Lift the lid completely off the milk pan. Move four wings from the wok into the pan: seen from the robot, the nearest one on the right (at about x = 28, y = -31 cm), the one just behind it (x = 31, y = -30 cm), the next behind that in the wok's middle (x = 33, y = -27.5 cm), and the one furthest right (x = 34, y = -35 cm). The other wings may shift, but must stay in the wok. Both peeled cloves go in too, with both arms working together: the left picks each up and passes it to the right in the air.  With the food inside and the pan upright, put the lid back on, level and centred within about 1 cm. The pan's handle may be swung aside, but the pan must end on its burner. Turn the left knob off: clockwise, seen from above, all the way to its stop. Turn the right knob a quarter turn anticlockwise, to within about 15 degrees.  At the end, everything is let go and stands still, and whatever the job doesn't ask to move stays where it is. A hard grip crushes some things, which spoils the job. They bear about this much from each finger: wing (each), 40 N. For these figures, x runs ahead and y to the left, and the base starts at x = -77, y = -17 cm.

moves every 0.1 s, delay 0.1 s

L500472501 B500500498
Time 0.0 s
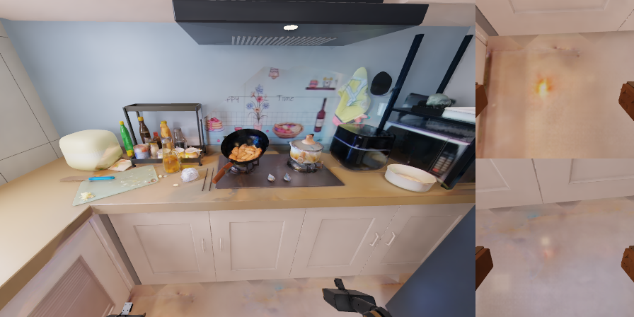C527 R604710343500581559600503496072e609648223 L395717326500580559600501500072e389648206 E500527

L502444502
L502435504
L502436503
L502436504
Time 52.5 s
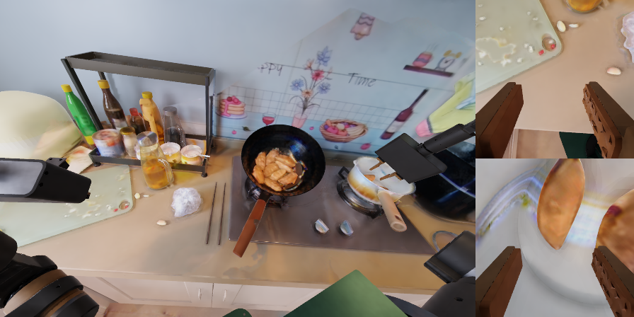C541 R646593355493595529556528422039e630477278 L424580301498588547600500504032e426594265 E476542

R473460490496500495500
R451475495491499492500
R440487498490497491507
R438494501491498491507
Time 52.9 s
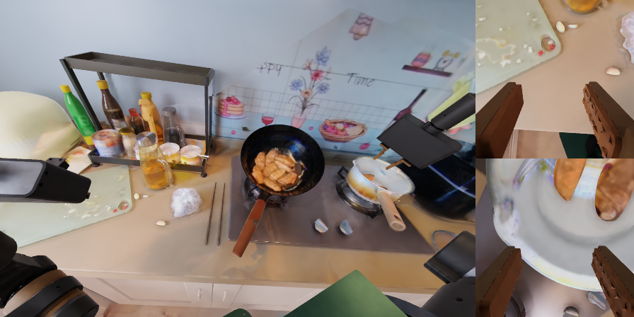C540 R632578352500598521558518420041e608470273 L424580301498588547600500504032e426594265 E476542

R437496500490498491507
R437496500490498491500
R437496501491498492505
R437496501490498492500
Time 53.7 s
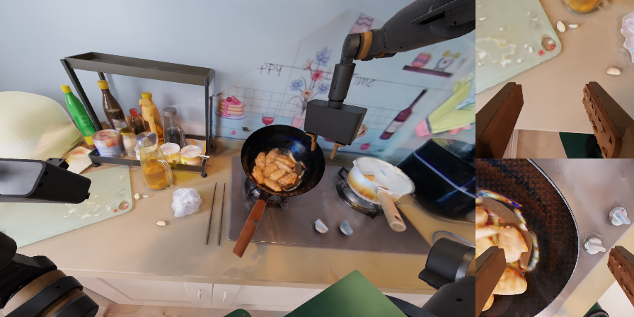C540 R577575352523597492561479423057e557482284 L424580301498588547600500504032e426594265 E476542

R472537503493497490500
R485542503495497491500
R490544502496497491500
R491544502496497491500
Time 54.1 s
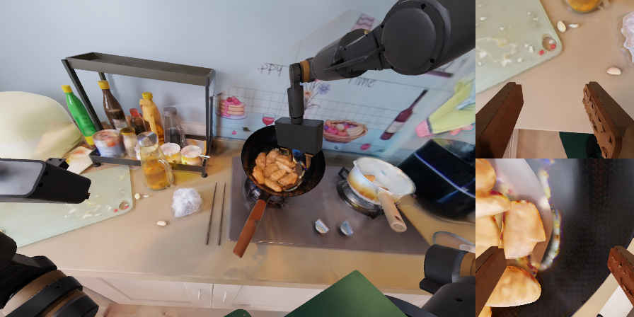C540 R565591354537592484560464428057e544494294 L424580301498588547600500504032e426594265 E476542

R495525501497498495500
R499506499
hold
hold
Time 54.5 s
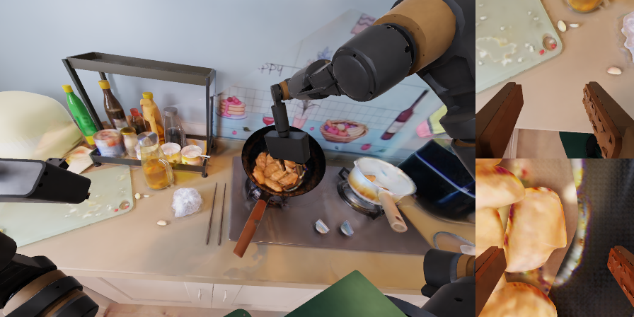C540 R563601354543589482559458431057e539501298 L424580301498588547600500504032e426594265 E476542

hold
R500503499501505501500
R500507497501509501500
R501508495501510501500
R501509495501510501500
R503510496501505501500
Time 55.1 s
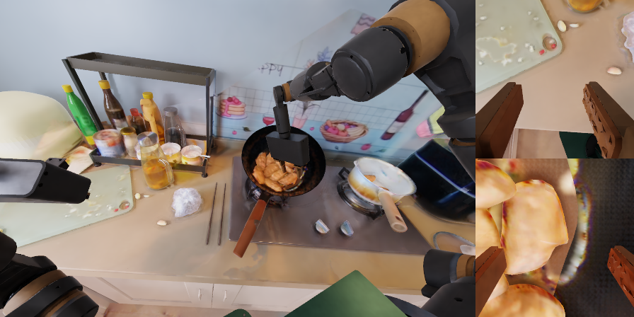C540 R563603353539589479550460424057e539502299 L424580301498588547600500504032e426594265 E476542

R505511497
R504509498
R502507498
R503502496498501498500
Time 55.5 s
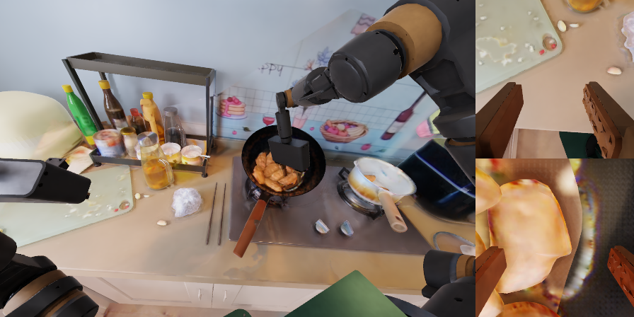C540 R565607352538590479548461422057e539503300 L424580301498588547600500504032e426594265 E476542

R504498494496501497500
R503498494495501497500
R503498494494502497500
R501501497497501499500
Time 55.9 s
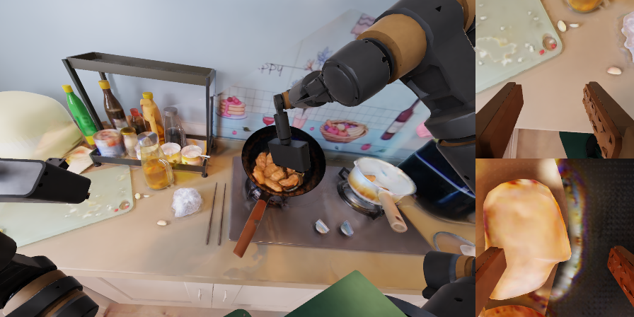C540 R566607349541587472546454424057e539504302 L424580301498588547600500504032e426594265 E476542

R499504501501500502500
R498504502503500504500
R497504503503500504500
R497504502502499503500
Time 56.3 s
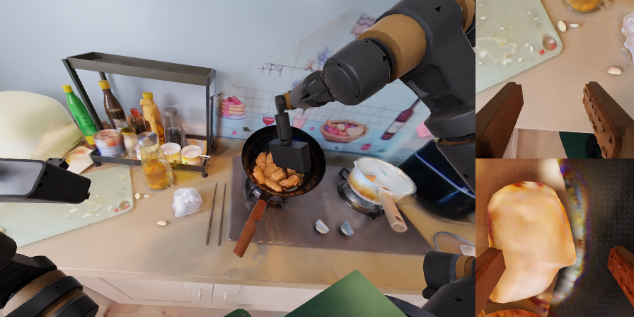C540 R566608349539588473546456423057e540504302 L424580301498588547600500504032e426594265 E476542

R498504501502499502500
R499504501504499503500
R500505500506499504500
R500503500504500503495
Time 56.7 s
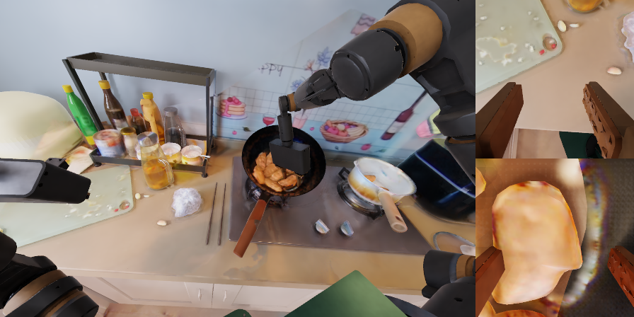C540 R565610350535591479549463421057e541502301 L424580301498588547600500504032e426594265 E476542

R500501500501500501495
R500501501500500501492
R499502501501500501493
R500502500501500500490
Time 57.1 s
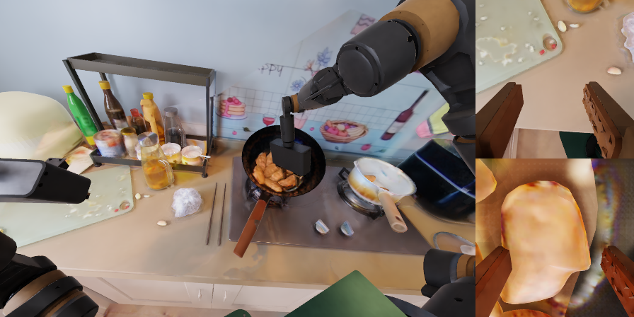C540 R565610351532593482550467420048e541501300 L424580301498588547600500504032e426594265 E476542

R500501499500500500490
R500500499499500500493
hold
hold
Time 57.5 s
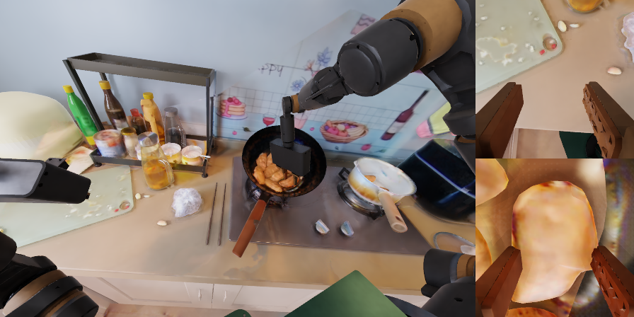C540 R564610352532593482551468420037e541500299 L424580301498588547600500504032e426594265 E476542

hold
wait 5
R499498501499500500514
R497495501498500500514
R497495501499500500518
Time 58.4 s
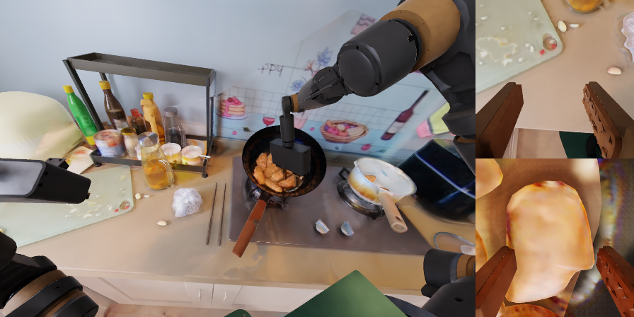C540 R564610351532593481550466421047e541500300 L424580301498588547600500504032e426594265 E476542

R497496501500500500512
R498498501
hold
hold
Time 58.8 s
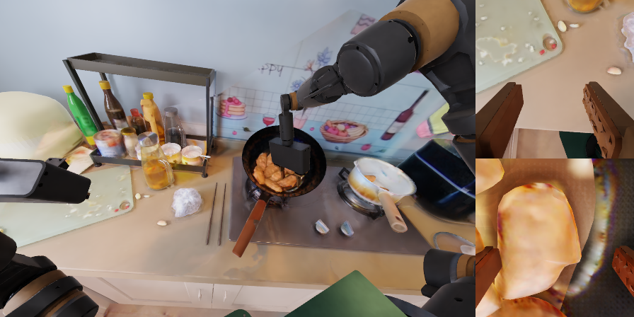C540 R564609351532592479551465421062e541501300 L424580301498588547600500504032e426594265 E476542

hold
hold
R504501504503499498500
R507501508506498496500
R505503504504499497500
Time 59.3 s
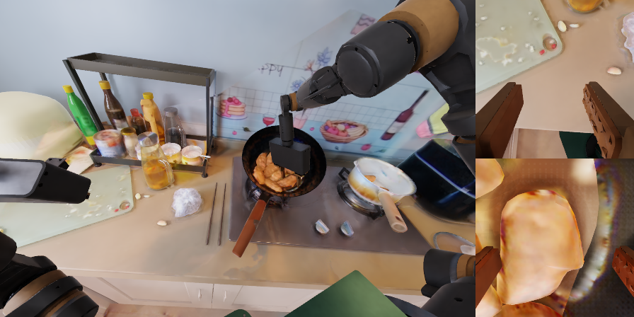C540 R565609352534592482551466421062e541501299 L424580301498588547600500504032e426594265 E476542

R503505501
R503505500
R502504499
R500502497498500500500
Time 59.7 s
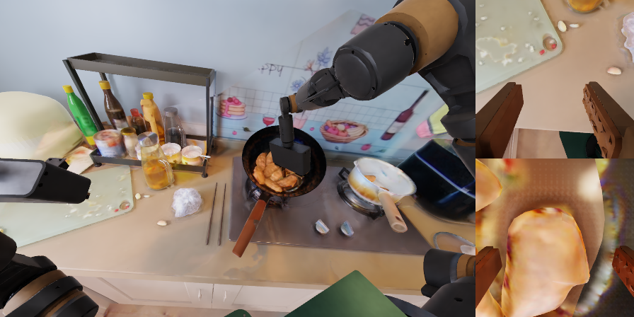C540 R566610353536592486551468420062e539501298 L424580301498588547600500504032e426594265 E476542

R499502496497501500500
R499502497497501501500
R498501497497501502500
R499501498
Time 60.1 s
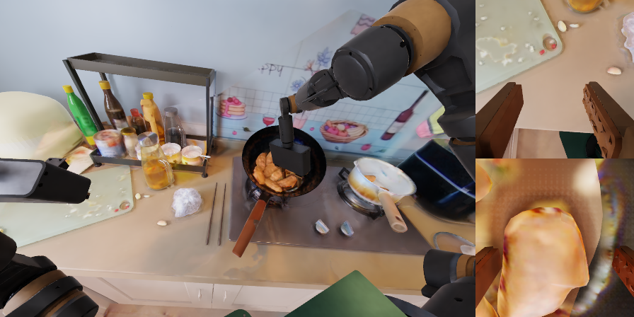C540 R566610351535592481550465421062e540502299 L424580301498588547600500504032e426594265 E476542

hold
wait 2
R498501500500500502500
R496502501501500503500
R495502499499501504500
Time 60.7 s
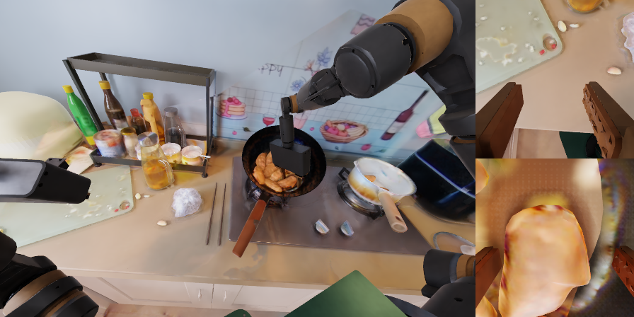C540 R565611351533593481550466420062e541501300 L424580301498588547600500504032e426594265 E476542

R494502496498501505500
R496502497499500503495
R499502499500500501495
R500502500500500501490
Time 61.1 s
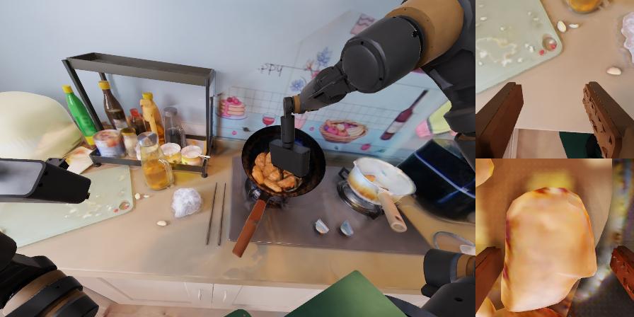C540 R563611351528594480551468420058e543500301 L424580301498588547600500504032e426594265 E476542

R500501500500500500492
R500501500500500500492
R500501500500500500494
R501501500500500500490
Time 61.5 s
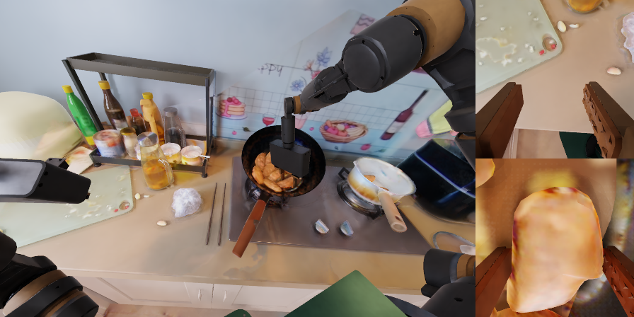C540 R563612351527594480552468420048e543500301 L424580301498588547600500504032e426594265 E476542

R500501500500500500490
R500501500500500500490
R500501500500500500495
hold
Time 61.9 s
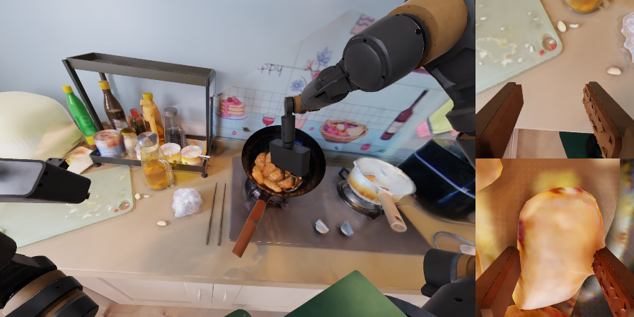C540 R562611351527594481552469420037e543500301 L424580301498588547600500504032e426594265 E476542

hold
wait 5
R499497497497511496513
R499494494493521491513
R500497497495512494518
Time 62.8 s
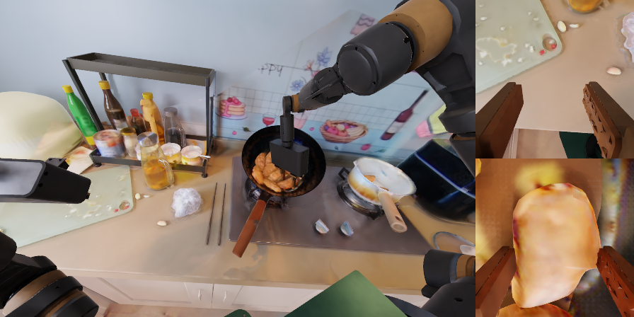C540 R562610349528592473540463416047e542501302 L424580301498588547600500504032e426594265 E476542

R501500499499502499512
R501501498502500501500
R500502499504499502500
R500503499504499502500
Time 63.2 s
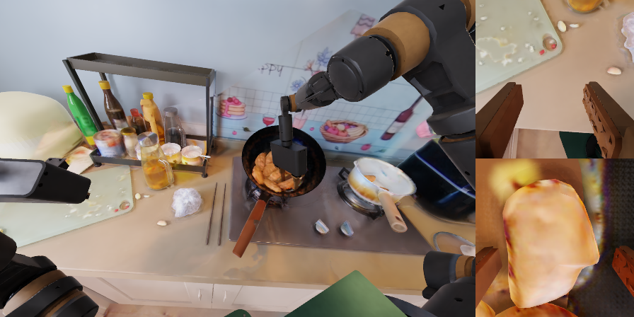C540 R563611348528591471534462414062e542503304 L424580301498588547600500504032e426594265 E476542

R501503499503500502500
hold
hold
hold
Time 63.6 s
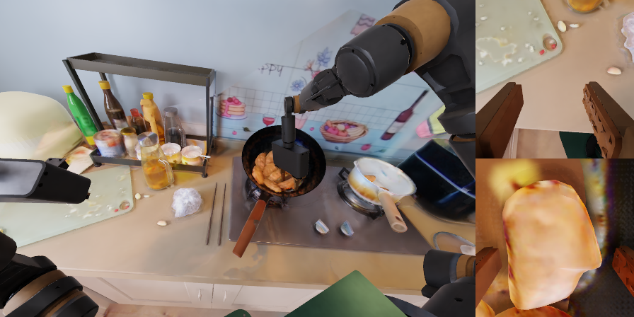C540 R563611348527593475536466413062e542501301 L424580301498588547600500504032e426594265 E476542

hold
R499501499
R498501499501500502500
R499501499501500502495
R500501498500500501495
R500501499499500500491
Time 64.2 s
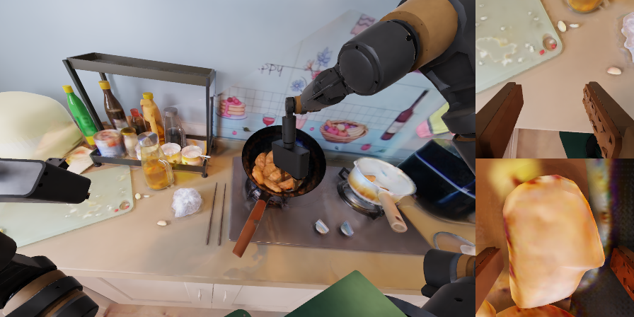C540 R562611348525594476536468412059e542501301 L424580301498588547600500504032e426594265 E476542

R501500499499500500493
R501500499500500500492
R500501499499500499493
R500501499499500499490
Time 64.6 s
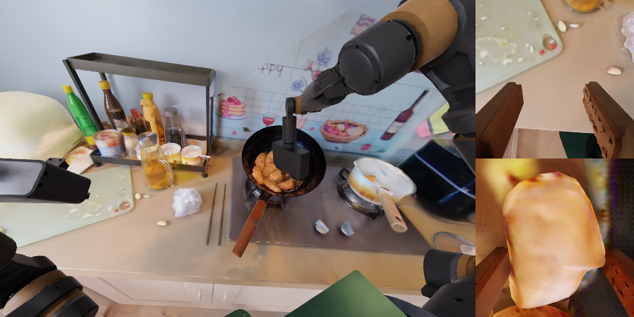C540 R562611347525594475535467412048e542501301 L424580301498588547600500504032e426594265 E476542

R501500500500500500490
R500500500500500500490
R500501500500500500495
R500501500500500500495
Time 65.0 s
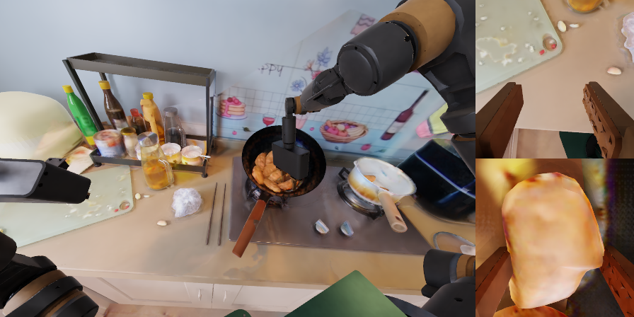C540 R562611347525593474535467413046e542501301 L424580301498588547600500504032e426594265 E476542

R500500500500500500495
R500500500500500500505
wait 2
R501497501
R501494503
R499487505
R497481506
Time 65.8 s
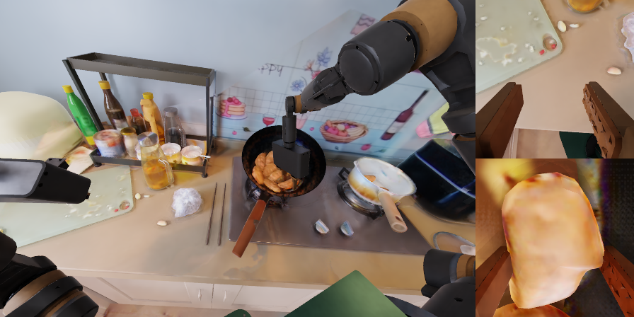C540 R562610348525593474536466413046e543500300 L424580301498588547600500504032e426594265 E476542

R502467504502498502500
R507454500504496505500
R509450499506496506500
R511450499506496506500
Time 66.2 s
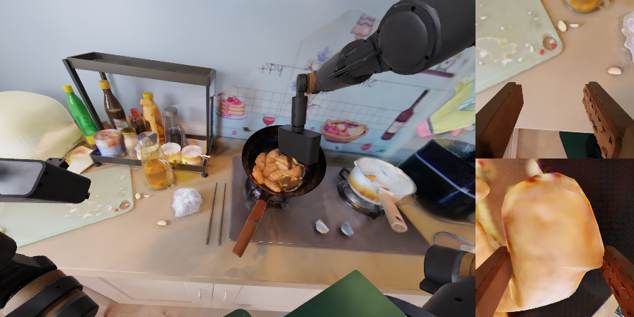C540 R564591349521596480542473413046e549490293 L424580301498588547600500504032e426594265 E476542

R523455500506496506500
R535461502506496506500
R549478503504497505500
R560494503503498504500
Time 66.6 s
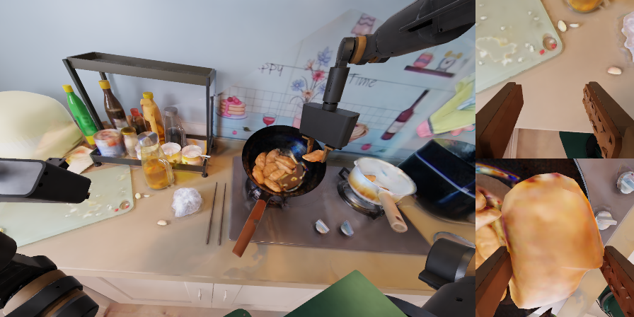C540 R576576349515598488549482414046e559480285 L424580301498588547600500504032e426594265 E476542

R562501503503498504500
R562502503503498504500
R562503503503499504500
R563503503503499504500
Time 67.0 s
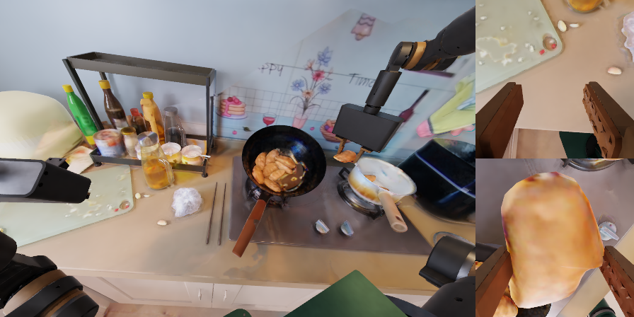C540 R604576350510599494553489416046e577474286 L424580301498588547600500504032e426594265 E476542

R563504503503498504500
R562504503503498504500
R561507503503498504500
R561511504503498504500
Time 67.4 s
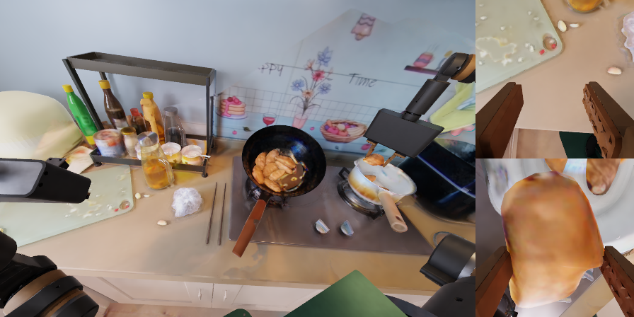C540 R632578352505600498557496418046e599473289 L424580301498588547600500504032e426594265 E476542

R540527503502499503500
R520541501
R508545499
R502545499
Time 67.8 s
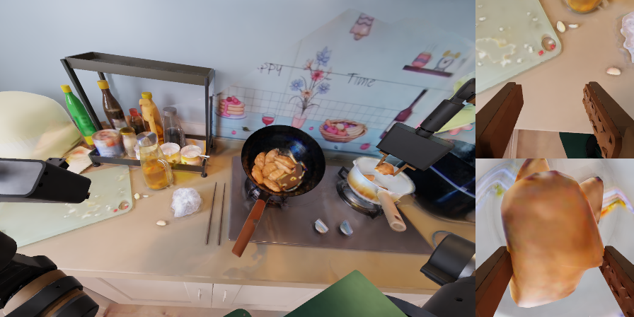C540 R648590353503600502558500419046e615477293 L424580301498588547600500504032e426594265 E476542

R499536499
R499527499
R500513499
R499503499
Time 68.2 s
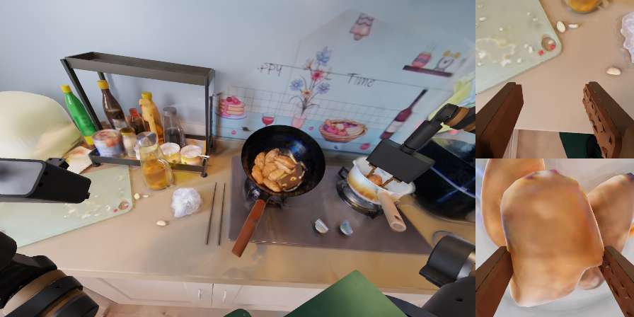C540 R648604353502600501558500419046e620481299 L424580301498588547600500504032e426594265 E476542

hold
hold
R500499500500500500514 L508509503498489497500
R500499500500500500512 L515519505495479495500
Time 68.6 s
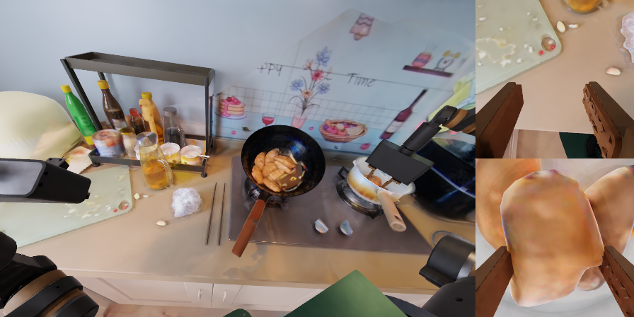C540 R648605353502600501558500419052e620481300 L425581302496589545599498513032e429595264 E476542

R500496500500500500505 L518523505493478494500
R500493500 L518523506494477494500
R499470500 L519522506494477494500
R499449500 L519523505493478493500e530505488
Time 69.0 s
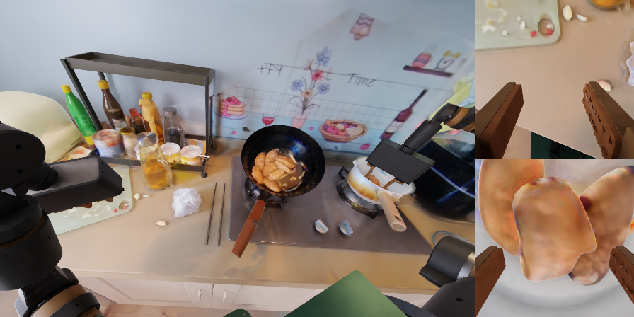C540 R647599352501600500558500419058e617479297 L433591304490594534587492548032e438598260 E476542

R488447502 L518523506494478493500
R476451501 L519522505494477494500
R457469502500500498500 L519522505493477494500
R441487503500499497500 L519522506493478493500
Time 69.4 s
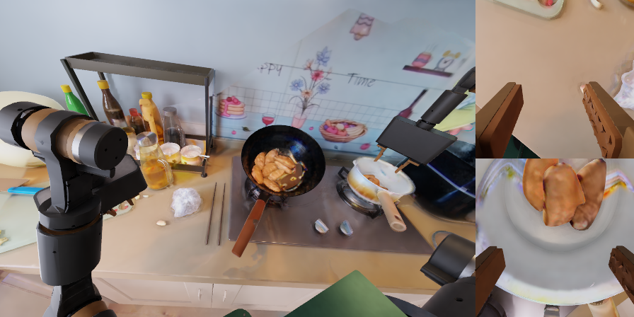C540 R639580353502600501558499418058e608474290 L440600307489597523567490574032e448599256 E476542

R464496501500499498495e471497496 L510513502496488496500e506500497
R464497501500499498495 L510512502497488497500
R472498501e479499497 L507509503498489498500e501500499
R493499500e494500499 L503503500e493501503
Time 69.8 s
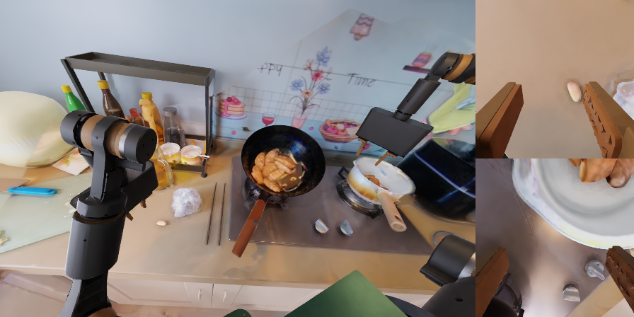C540 R619578354505600501559498419054e593472287 L446607308492599514547492588032e452599254 E476542

R472498500500500499500 L507510503497490497500
R472498500e480500497 L507509503497490497500e502499500
R493499500e493500499 L503502500e493501503
R472498501500500499500 L507509503498489498500
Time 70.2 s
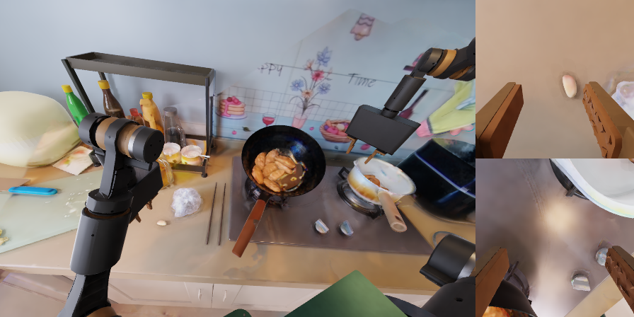C540 R613577354506600501559498419054e587472286 L448609309493599510538493592032e452599254 E476542

R471498501e480502497 L507509503498489498500e501499500
R492499500e494501499 L503503500e493502503
R472498501499500499500 L507510504497489497500
R472498501500500499495e481503497 L507509503497490497500e501499500
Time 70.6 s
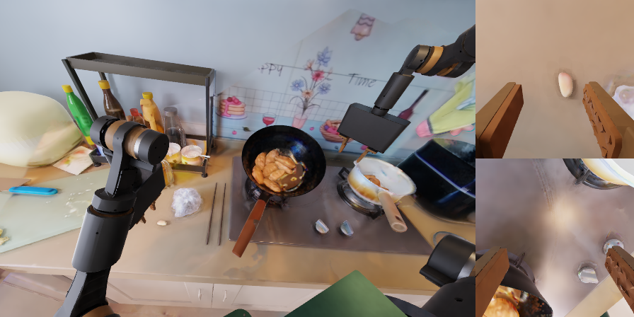C540 R604576354507600501558497419054e582473285 L450612310495600507525495597032e451599254 E476542

R465497501500499498495 L510511502497488497500
R472498500e481504497 L507510503498489498500e499500500
R464498501500499498500 L511512503496488496500
R444499502500500498495 L507509503497489497500
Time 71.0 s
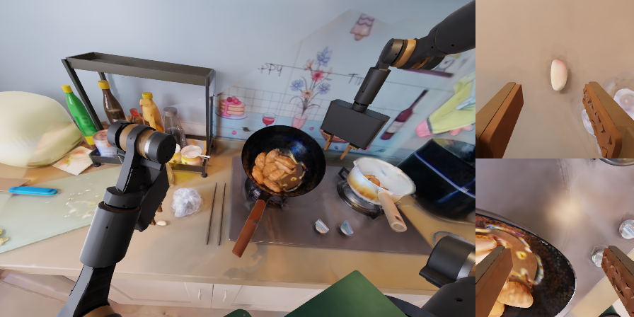C540 R587575355509600500558495419049e569476283 L455618312499600501503499600032e452598254 E476542

R436501503500499497495 L503502500
R448515504500498496500 Le491503503
R460529505500498496500 Le489504504
R473537504499499496500 L498500500
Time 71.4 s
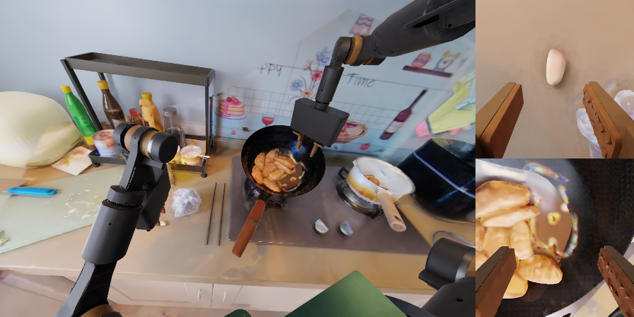C540 R566580357513599501559493420045e557481284 L456619312501600500502500600032e451598255 E476542

R483541505500499496500
R488543504500500496500
R489544504499500496500
R493525502 Le490503503
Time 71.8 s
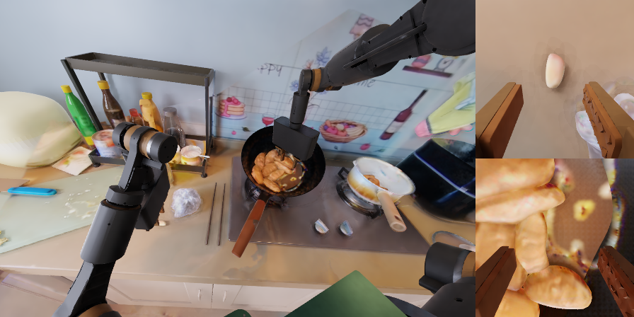C540 R558597359519598501559490420045e548489290 L456619312501600500502500600032e450598255 E476542

R498506499 Le491502503
L498500501
hold
hold
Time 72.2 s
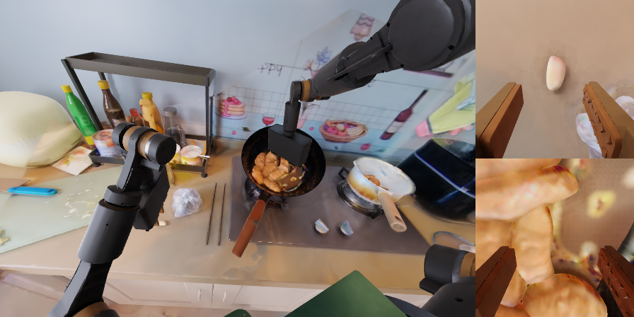C540 R557602359520598500559488420045e545492292 L455619312500600500501500600032e449599255 E476542

hold
hold
hold
hold
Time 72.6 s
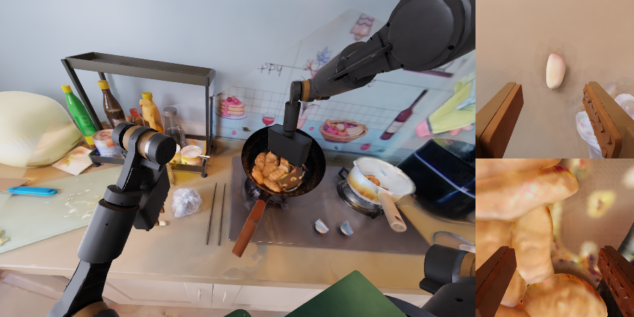C540 R557602359520598500559488420045e546492292 L456619312501600500502500600032e448599256 E476542

hold
R498505500500497503500
R495511500500495506500
R495513499499496506500
R495513500499496506500
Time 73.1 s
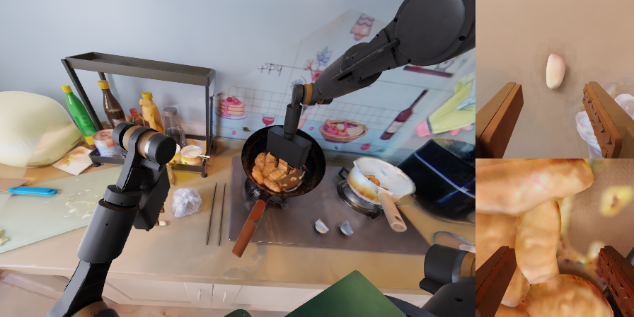C540 R556605360515599501563491423045e548491294 L456619312501600500502500600032e448599256 E476542

R497513500499498504500
R500512499
R501510500
R501509500
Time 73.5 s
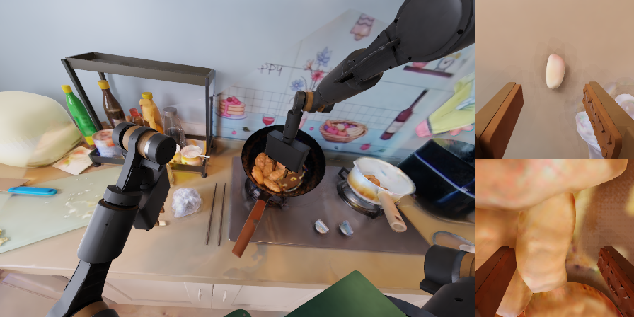C540 R554609360510599501565494425045e550491297 L456619312501600500502500600032e448599256 E476542

R503506498498500498500
R505503495496500497500
R505502494496500496500
R506501493495501495500
